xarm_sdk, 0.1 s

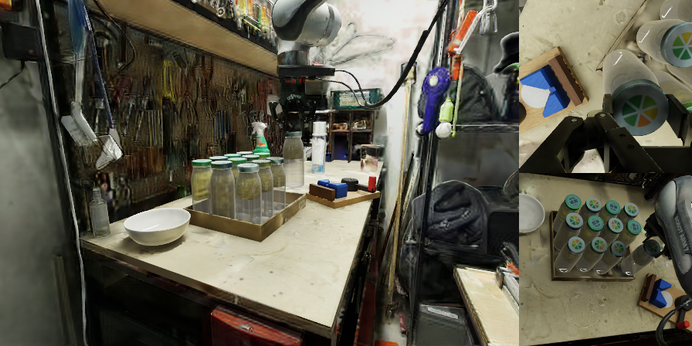R 580 -229 229, -3 2 -100, 84 55 -1, 52. Camera 311 492 262, 46 -87 -19, -88 -47 -1
arm.set_servo_cartesian([580.5, -228.6, 228.9, -179.4, -1.7, 123.0])
arm.set_gripper_position(502)

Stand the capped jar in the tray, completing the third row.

arm.set_servo_cartesian([599.0, -230.3, 218.1, -179.8, 0.0, 126.5])
arm.set_gripper_position(115)
